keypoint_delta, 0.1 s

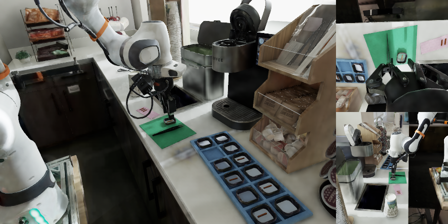R -35 417 731, 7 100 3, -36 0 93, 56. Camera 468, -4 49 87, 100 9 0

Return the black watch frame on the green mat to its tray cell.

R507512514485499493490500494
